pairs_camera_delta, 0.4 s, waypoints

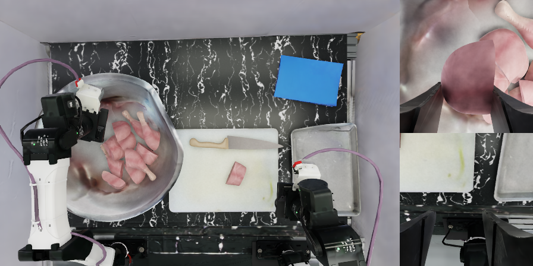R 266 206 689, 1 -17 99, 100 -1 -1, 60. L -335 -18 724, -4 -29 96, 96 24 11, 53. Camera 852, -1 2 -100

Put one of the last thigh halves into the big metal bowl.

R: grip=+1 | L: position x=-36 y=-14 z=+36 rotation rx=-1.1 ry=-0.4 rz=+0.7 grip=-41
